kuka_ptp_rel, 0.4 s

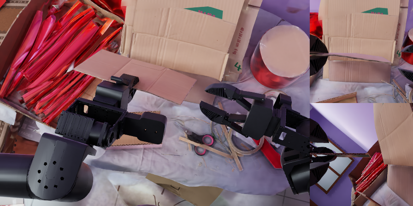R joints -3 -24 16 -74 -175 56 -47, 378 -63 210, 27 96 -6, -75 17 -63, 35. L joints -36 51 -79 -144 -49 77 -51, 387 107 232, 59 -21 -78, -79 5 -62, 3. Camera 152 27 1177, 20 2 -98, 12 -99 0

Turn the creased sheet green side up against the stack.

R: PTP_REL {A1 10.97, A2 -6.62, A3 -6.19, A4 -25.51, A5 2.47, A6 -24.46, A7 -6.62}
R: GRIP(35.5)
L: PTP_REL {A1 -9.68, A2 -11.01, A3 -1.65, A4 12.46, A5 -3.25, A6 2.94, A7 -25.14}
L: GRIP(0.0)
